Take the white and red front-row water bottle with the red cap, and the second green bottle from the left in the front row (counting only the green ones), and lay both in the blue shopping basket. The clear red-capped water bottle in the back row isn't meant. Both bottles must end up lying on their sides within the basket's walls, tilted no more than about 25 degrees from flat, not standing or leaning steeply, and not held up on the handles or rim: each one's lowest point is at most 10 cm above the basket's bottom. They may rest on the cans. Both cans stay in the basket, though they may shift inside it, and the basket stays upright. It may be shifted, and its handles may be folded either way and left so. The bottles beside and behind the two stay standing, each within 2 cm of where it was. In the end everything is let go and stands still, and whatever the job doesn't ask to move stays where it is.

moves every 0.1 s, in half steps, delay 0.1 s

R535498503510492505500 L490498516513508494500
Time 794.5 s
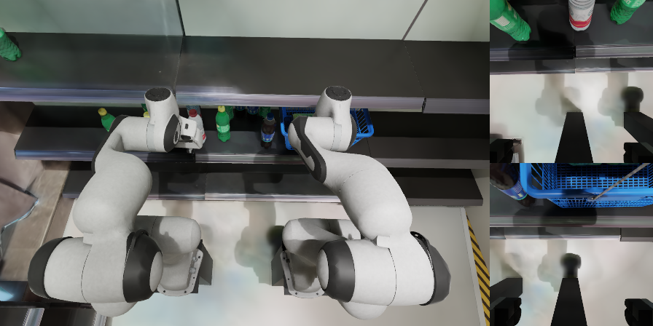C562 R562716380501600499600499499078e559631264 L436719378498600498600502495078e433632264

R570498508518484509500 L482494534528514489500
R614498506528478514500 L470494548542520480500
R623500508532474515500 L469496552546524479500
R628500512537474515500 L469496559549526477500
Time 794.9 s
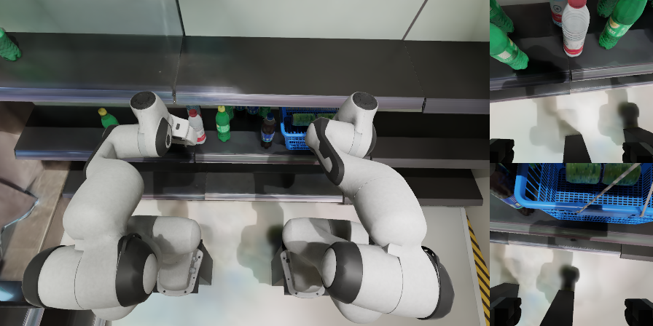C562 R577715382493599514599505512078e561632262 L431717386508598519598496483078e430633263

R630504510534474514500 L473498559552526479500
R628506512532474513500 L481504563553524480500
R626506517532472513500 L488510565551524481500
R629508520529472511500 L499514568544520485494
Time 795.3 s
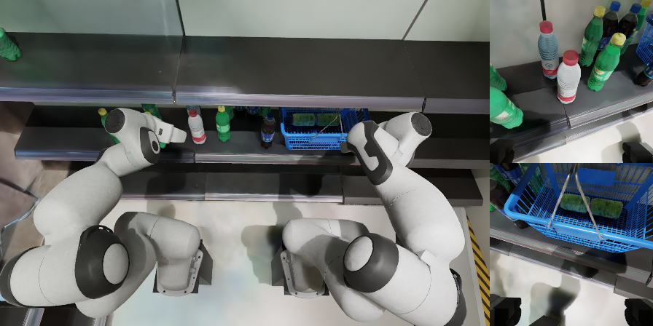C562 R604716384480592535594509532078e571634261 L426716399527582550593493463078e416634266

R629510520529474511500 L505516566536518488494
R632512522526474508500 L513522563527514493493
R628512523523474507500 L516528562522512495500
R616512520518478504500 L522528560518510496500
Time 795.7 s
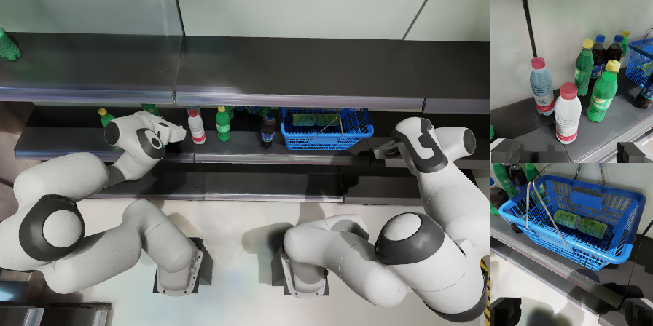C562 R630718387467581548586506551078e587635269 L428720411539566564587497450069e393638282

R606510520516480503500 L522530560515508495500
R587512515511482503500 L520528554511508496493
R577512515509484503500 L518530549508506497493
R556508511507488502500 L514524535
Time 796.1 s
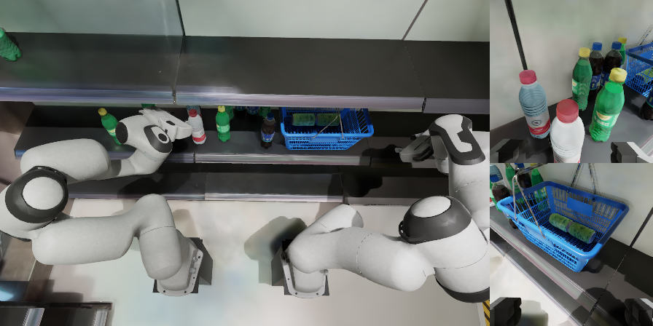C562 R652720390457575551577501563078e602640277 L434726423545559567583499444058e379646301

R543506509504492501500 L512520530503502501500
R520502504 L507510515
R507500502 L498502507
L496498499
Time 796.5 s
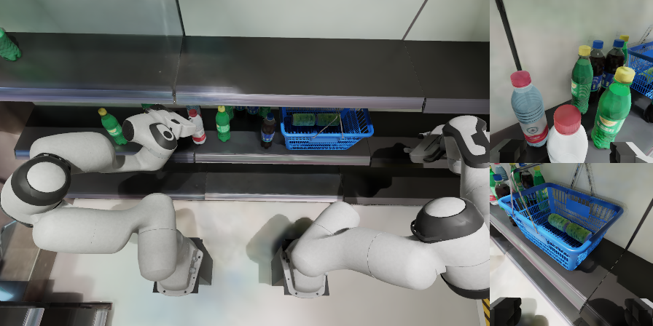C562 R657721392455573551575500566078e609644278 L436729427546559567583500444060e377648308

hold
hold
hold
hold
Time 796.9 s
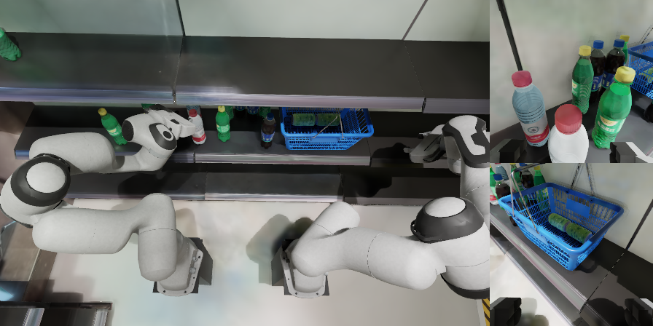C562 R657721391455573551575500566078e609644278 L436729426546558567583500444060e377649309

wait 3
L507510515
L515520527
L527534542
L531538549
L525536542500500500494
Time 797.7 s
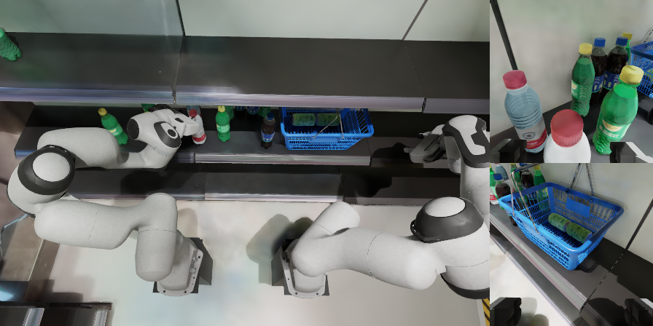C562 R657721391455574551575500566078e608644278 L439733431546558567582500443060e377651317

L517528539500500500494
L508518523501498502492
L505512515
L504506507500500500460
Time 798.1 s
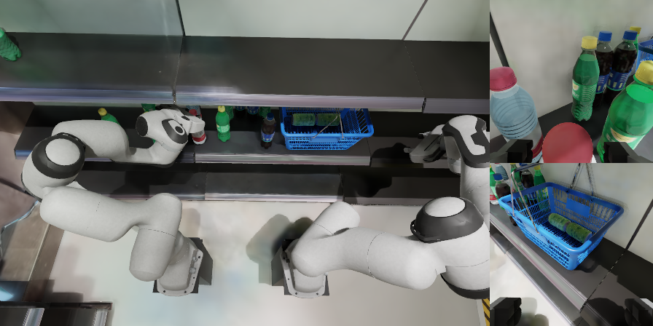C562 R657721391455574551575500566078e608644278 L443738438546559567583500444051e377655327

L499502504500500500460
L497500503500500500465
L501500502500500500468
L501500502500500500468
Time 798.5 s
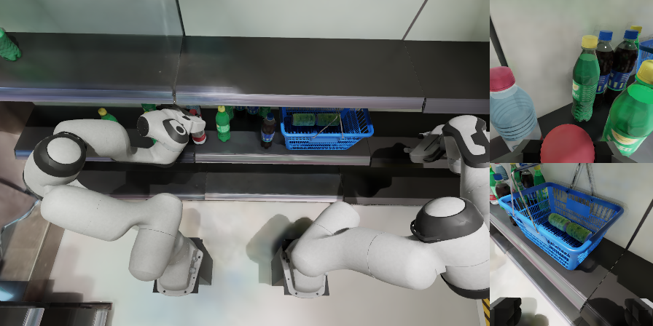C562 R657721391455574551575500566078e608644278 L443739438546559567583500444033e377655328

L501500502500500500468
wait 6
L492480475494494496490
L486458450488488489490
L495438428486486490490
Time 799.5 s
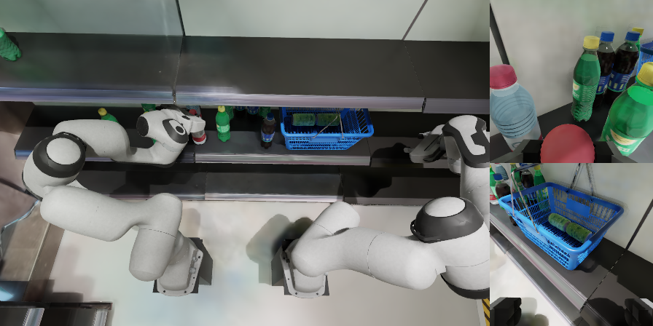C562 R657721391455574551575500566078e608644278 L442737436545559567584496446033e378653325

L508438423487488492490
L527446434489488493490
L529450442490490495490
L530454452491490497490
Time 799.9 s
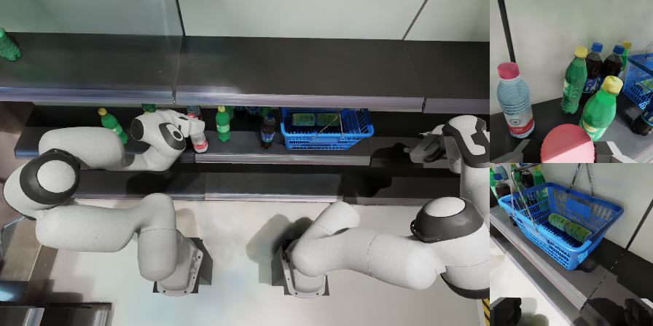C562 R657721391455574551575500566078e608644278 L444726422544562565588486455033e385642308

L534454455492488496490
L541452457494488496490
L546454455495488497490
L549454458495486497490
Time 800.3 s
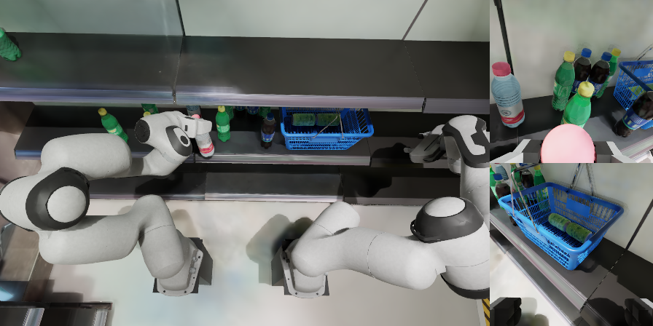C562 R657721391455574551575500566078e608644278 L453716412540564565591480463033e398633294

L553454461497486499490
L559454461501486497490
L557454462503484497490
L561456463506484498490
